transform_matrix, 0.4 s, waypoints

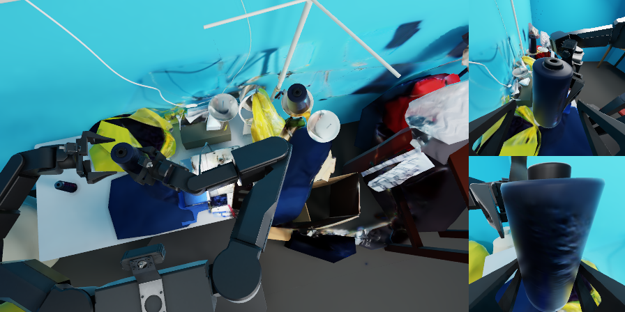R 392 54 342, 57 81 -9, 82 -58 0, 71. L 400 96 390, -6 -95 -30, -100 6 1, 99. Camera 118 -213 1192, 24 -6 -97, -22 -97 1
right matrix: 0.051 0.817 0.574 0.392 0.075 -0.576 0.814 0.054 0.996 0.001 -0.091 0.342; gripper: 0.071
left matrix: -0.007 -0.998 -0.062 0.400 -0.297 0.061 -0.953 0.096 0.955 0.012 -0.297 0.390; gripper: 0.099

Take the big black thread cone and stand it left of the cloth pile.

right matrix: 0.055 0.817 0.574 0.391 0.074 -0.577 0.813 0.054 0.996 -0.002 -0.092 0.342; gripper: 0.030
left matrix: -0.021 -0.996 -0.089 0.391 -0.292 0.091 -0.952 0.047 0.956 0.006 -0.293 0.394; gripper: 0.100
